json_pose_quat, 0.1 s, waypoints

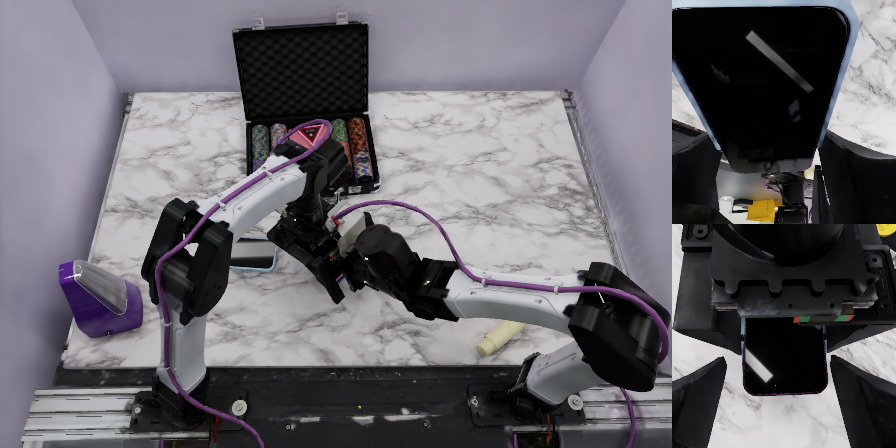R 243 36 113, 60 63 -50, 73 -68 2, 86. L 267 54 84, -9 -7 -99, 74 -67 -2, 75. Camera -162 45 954, 50 -1 -87, -2 -100 0
{"right": {"position": [0.243, 0.036, 0.113], "rotation": [0.194, -0.791, -0.349, -0.463], "gripper": 0.086}, "left": {"position": [0.267, 0.054, 0.084], "rotation": [0.014, 0.912, 0.407, -0.053], "gripper": 0.075}}

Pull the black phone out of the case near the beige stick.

{"right": {"position": [0.240, 0.030, 0.105], "rotation": [0.187, -0.800, -0.352, -0.448], "gripper": 0.087}, "left": {"position": [0.267, 0.051, 0.086], "rotation": [0.017, 0.912, 0.406, -0.053], "gripper": 0.065}}
